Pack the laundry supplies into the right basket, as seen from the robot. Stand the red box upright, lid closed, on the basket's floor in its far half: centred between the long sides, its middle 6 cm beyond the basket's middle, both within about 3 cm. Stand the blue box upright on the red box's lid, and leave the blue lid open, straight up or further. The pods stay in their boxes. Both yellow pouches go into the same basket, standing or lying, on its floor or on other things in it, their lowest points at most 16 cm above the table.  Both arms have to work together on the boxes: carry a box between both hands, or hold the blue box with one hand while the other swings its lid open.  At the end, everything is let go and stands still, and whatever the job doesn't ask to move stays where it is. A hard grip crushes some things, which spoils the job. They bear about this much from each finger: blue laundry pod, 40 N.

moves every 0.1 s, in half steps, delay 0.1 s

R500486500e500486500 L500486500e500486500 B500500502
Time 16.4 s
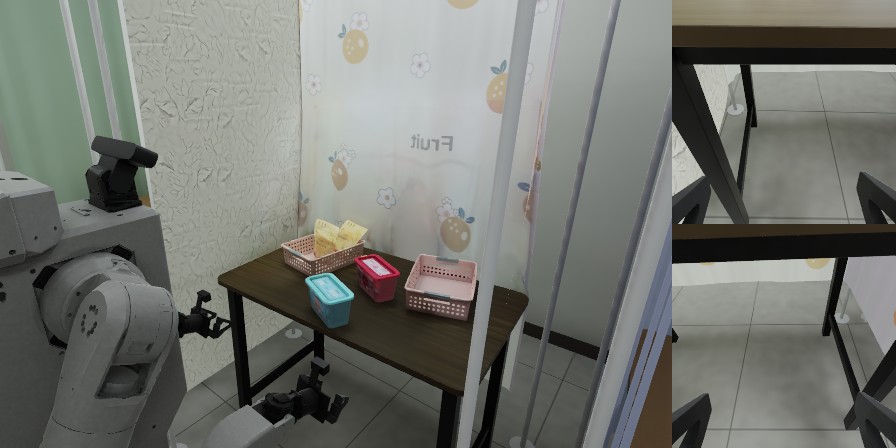C520 R499700463558538572577502436089e394686344 L405696543560534572577498436089e309687415 E500531

R497474503e497472503 L497478500e499472498
R497464503e497462503 L497468500e497460500
R497460503e498458501 L497462500e497456500
R498458501e500456500 L497460500e499456498
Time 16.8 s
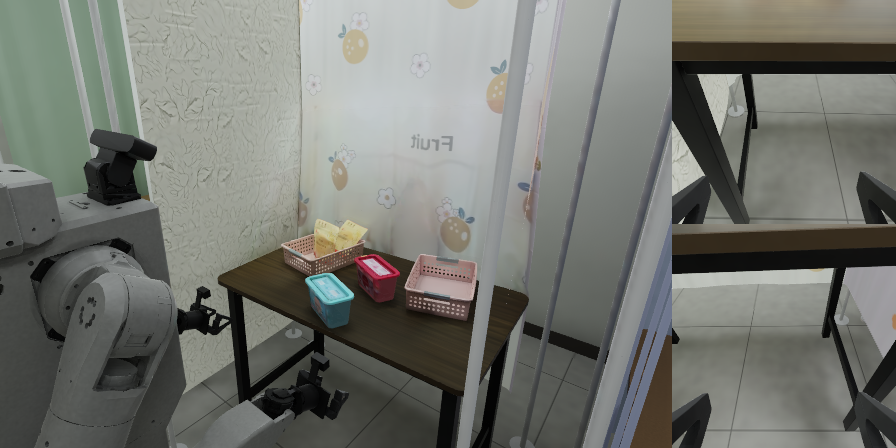C520 R499695463558538572577502436089e394682344 L405692543560534572577498436089e309683415 E500531

R498456501e500456500 L497460500e499456498
R498456501e498456501 L497460500e499456498
R498456501e498456501 L497460500e499456498
R498456501e500456500 L497460500e499454498
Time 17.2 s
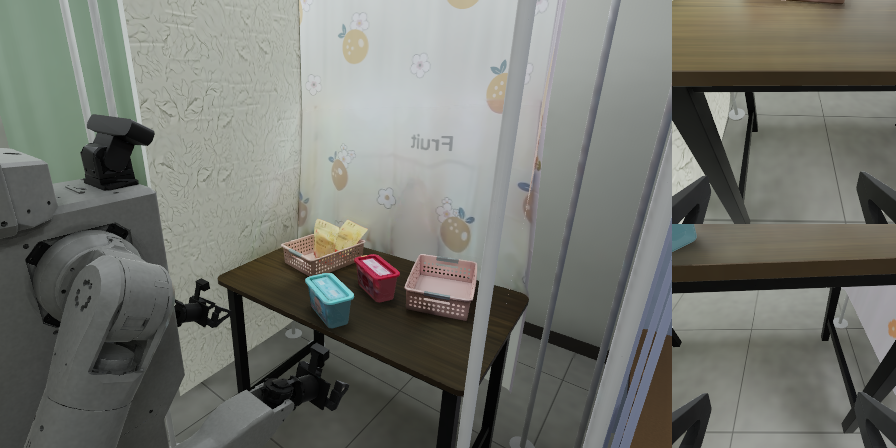C520 R499689463558538572577502436089e394676344 L405685543560534572577498436089e309676415 E500531

R498458501e500456500 L500458500e500456500
R498458501e500456500 L500456500e498456501
R498458501e498456501 L500456500e498456501
R498456501e498456501 L500456500e500456500
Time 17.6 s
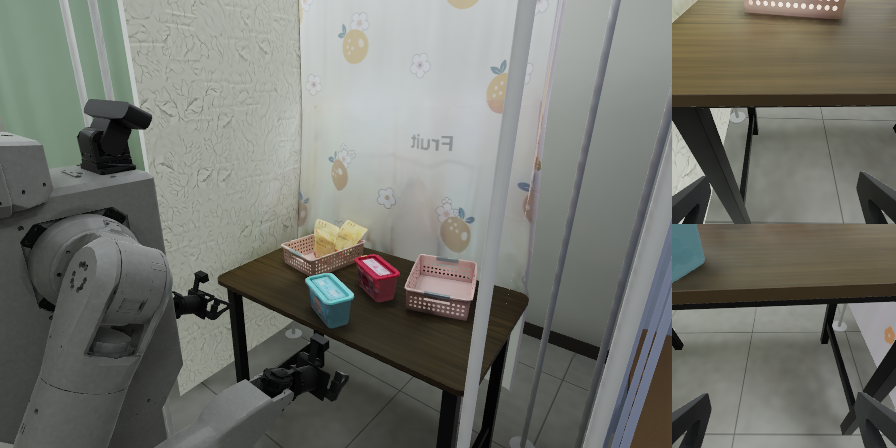C520 R499681463558538572577502436089e394669344 L405678543560534572577498436089e309669415 E500531

R498456501e500456500 L500456500e500456500
R498456501e500456500 L499458498e499456498
R498456501e500456500 L499456498e499456498
R498456501e498456501 L500456500e500456500
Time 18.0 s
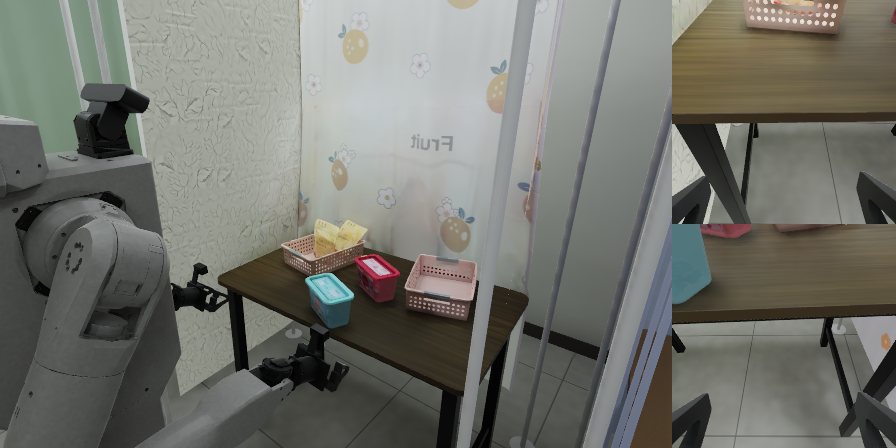C520 R499675463558538572577502436089e394662344 L405671543560534572577498436089e309662415 E500531

R498458501e498456501 L500456500e500456500
R498456501e500456500 L500456500e500456500
R498456501e500456500 L500458500e500456500
R500456500e500456500 L500456500e500456500
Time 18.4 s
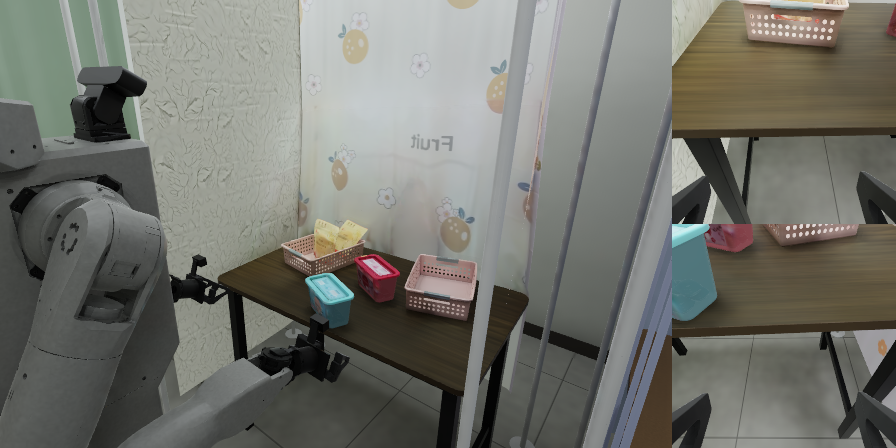C520 R499668463558538572577502436089e394655344 L405664543560534572577498436089e309655415 E500531

R498456501e500456500 L500456500e500456500
R498456501e500456500 L500456500e500456500
R500456500e500456500 L500458500e500454500
R500456500e498456501 L500456500e500456500
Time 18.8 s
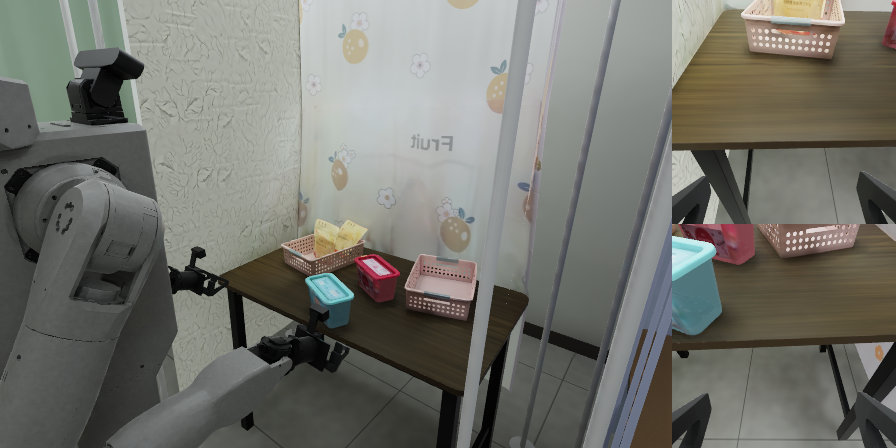C520 R499661463558538572577502436089e394648344 L405657543560534572577498436089e309648415 E500531

R498458501e498456501 L500456500e500456500
R498458501e500456500 L498456501e500456500
R500456500e500456500 L498456501e500456500
R500456500e500456500 L500456500e500456500
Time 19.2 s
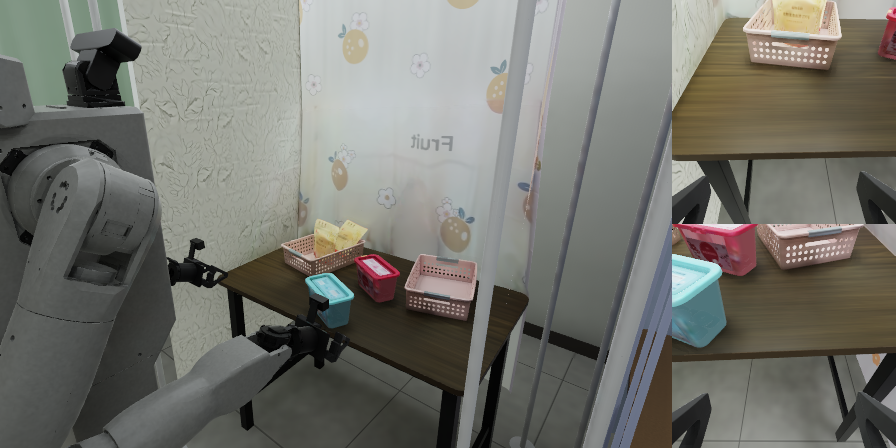C520 R499654463558538572577502436089e394641344 L405650543560534572577498436089e309641415 E500531

R498456501e500456500 L500456500e499456498
R498456501e500456500 L499456498e499454498
R498456501e500456500 L500456500e500456500
R500456500e498456501 L500456500e500456500
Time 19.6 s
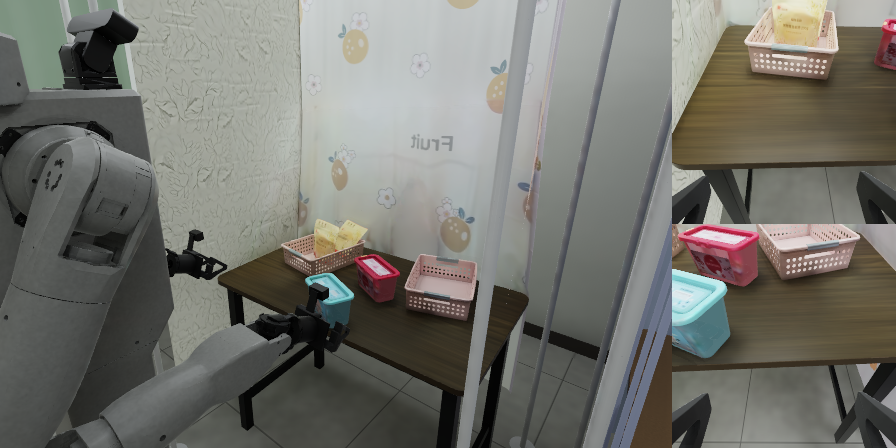C520 R499646463558538572577502436089e394634344 L405643543560534572577498436089e309634415 E500531

R500458500e498456501 L500456500e500456500
R498458501e500456500 L500456500e500456500
R498456501e500456500 L500458500e500456500
R500456500e500456500 L500456500e500456500
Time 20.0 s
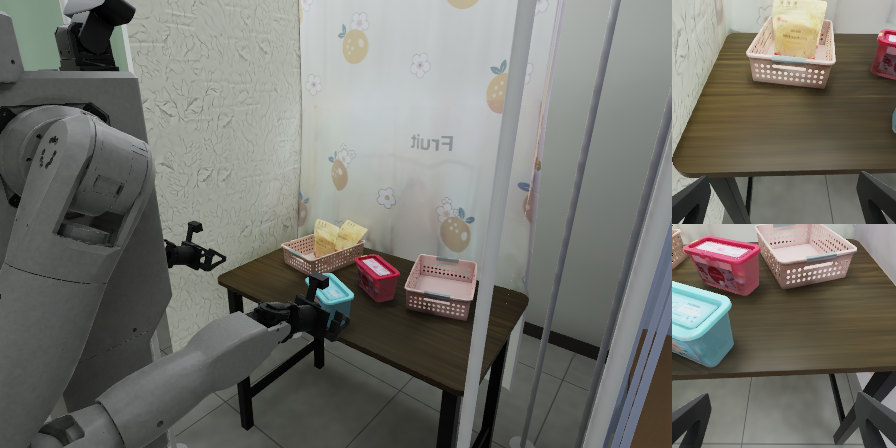C520 R499639463558538572577502436089e394627344 L405636543560534572577498436089e309627415 E500531

R500456500e500456500 L500456500e500456500
R500458500e500456500 L500456500e500456500
R500458500e500456500 L500456500e500456500
R498456501e500456500 L500456500e500456500
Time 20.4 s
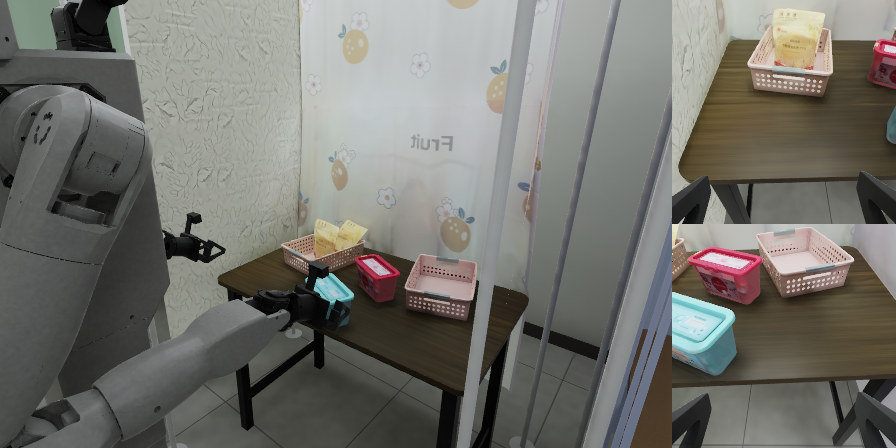C520 R499633463558538572577502436089e394620344 L405629543560534572577498436089e309620415 E500531

R498456501e500456500 L500456500e500456500
R500456500e500456500 L500456500e500456500
R500456500e498456501 L500456500e500456500
R500456500e500456500 L500456500e500456500
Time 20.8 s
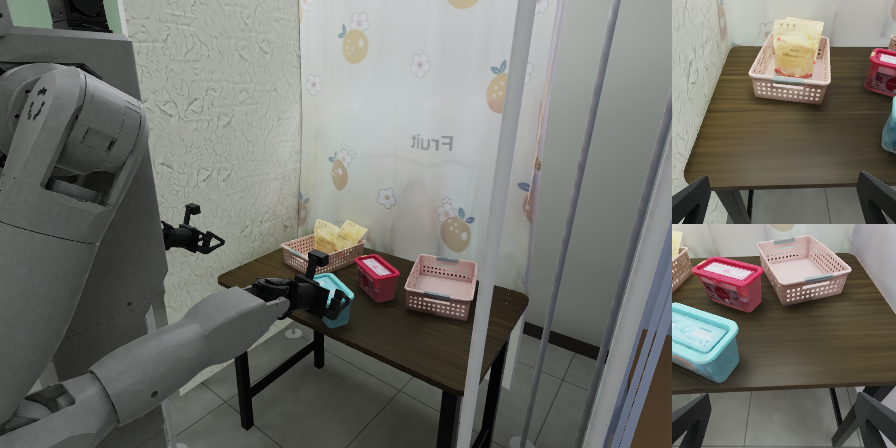C520 R499626463558538572577502436089e394613344 L405622543560534572577498436089e309613415 E500531

R500456500e500456500 L500456500e500456500
R500458500e500456500 L500456500e500456500
R500458500e498456501 L500456500e500456500
R498456501e498456501 L500456500e500456500
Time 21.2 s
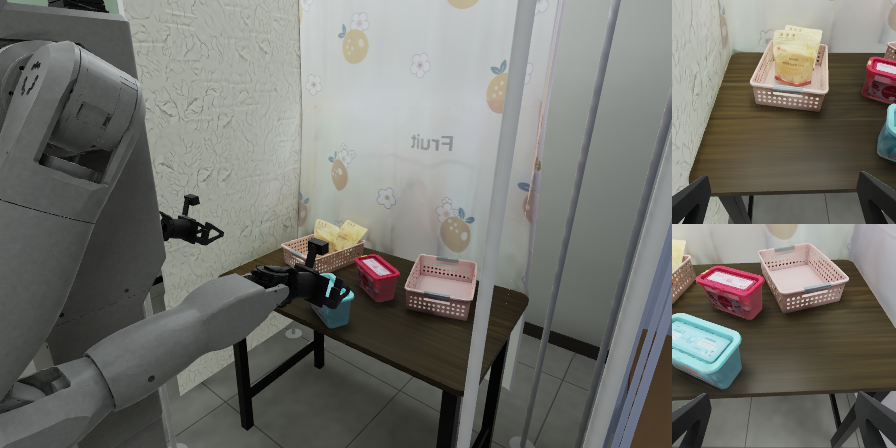C520 R499619463558538572577502436089e394606344 L405615543560534572577498436089e309606415 E500531

R498456501e500456500 L500456500e500456500
R500456500e500456500 L500456500e500456500
R500456500e500456500 L500456500e500456500
R500460500e500458500 L500458500e500458500
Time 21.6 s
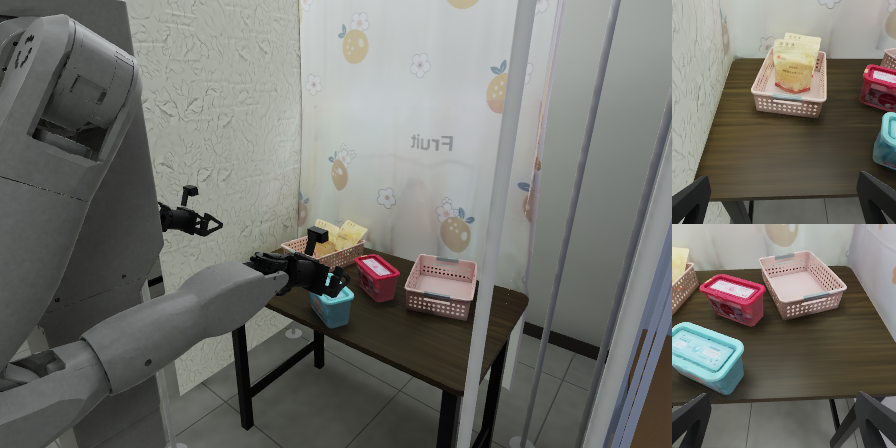C520 R499612463558538572577502436089e394599344 L405608543560534572577498436089e309599415 E500531

R500474500e500472500 L500472500e500472500
R500486500e500486500 L500486500e500486500
R498496501e500494500 L500494500e500494500
Re500498500 Le500498500
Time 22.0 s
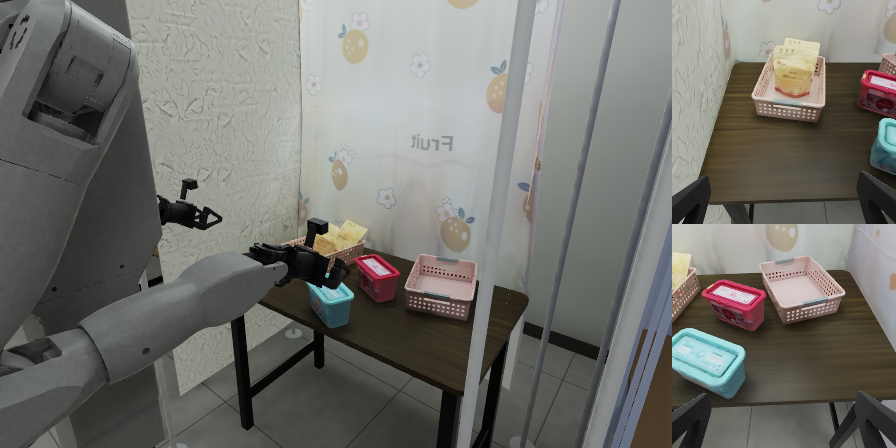C520 R499607463558538572577502436089e394594344 L405604543560534572577498436089e309595415 E500531

Re500498500 Le500498500
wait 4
B505499498
B510497497
B514496496
B517495496
B518494496
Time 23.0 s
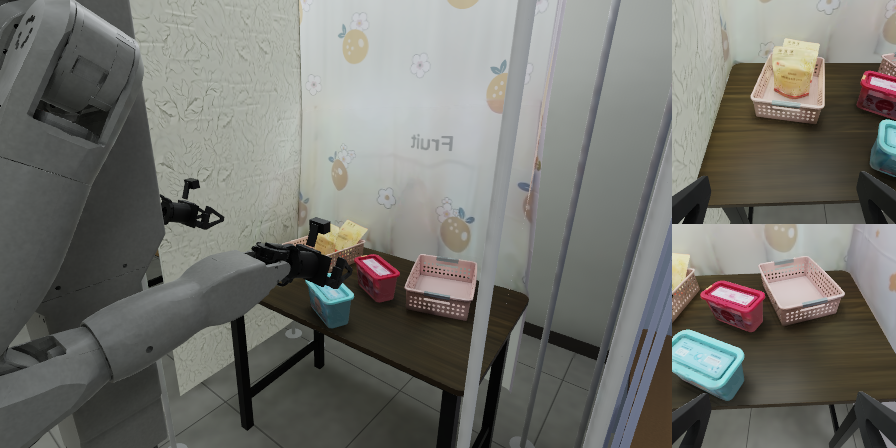C520 R501607464559538572577502436089e395594345 L407604544560534572577498436089e311595416 E500531

B519494495
B519493495
B519493495
B519493495
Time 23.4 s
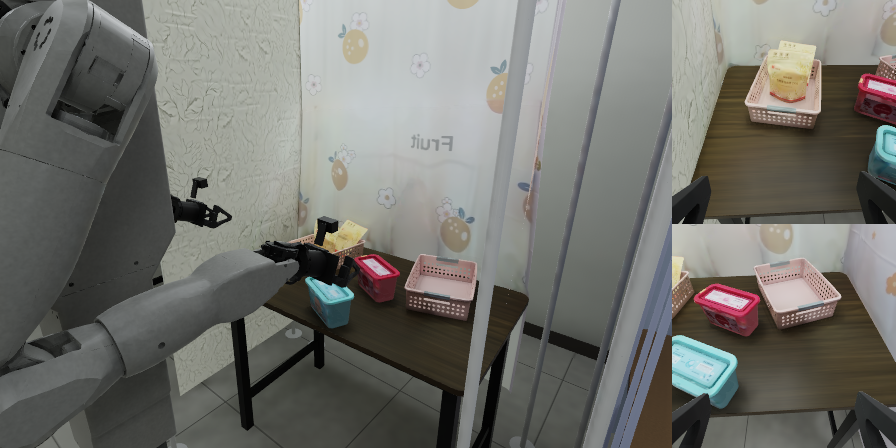C520 R505607465559538571576502435089e398594348 L412604546561534571576498435089e315595420 E500531

B519493495
B518494495
B518494495
B518494495
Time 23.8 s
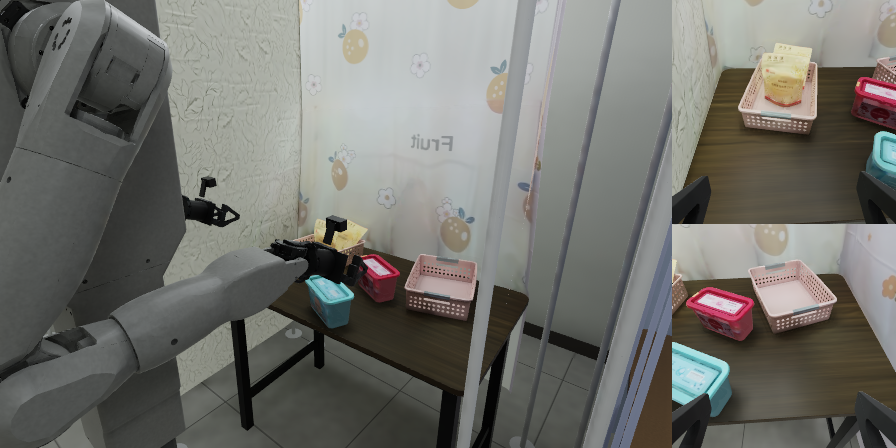C520 R510607467560538570575502434089e402594350 L417604549562534571576498435089e319595423 E500531

B519493496
B519493496
B519493496
B519493495
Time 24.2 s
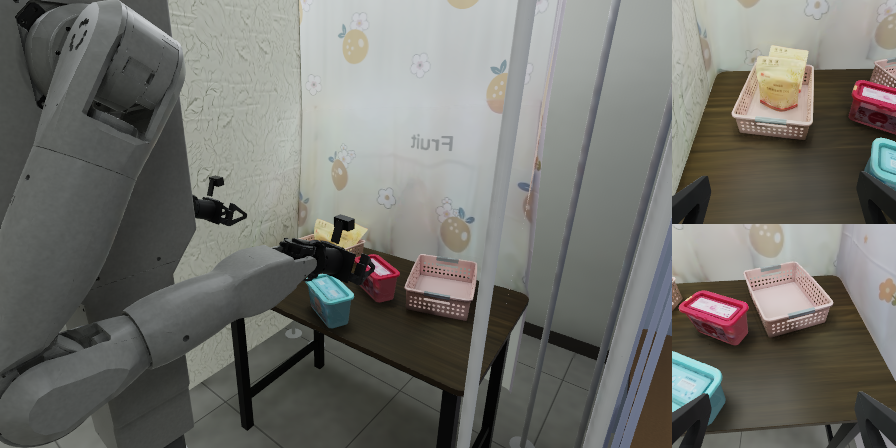C520 R514607468561538570575502434089e405594353 L423604551563534570575498434089e323595427 E500531

B519494495
B519494495
B519494495
B518493495
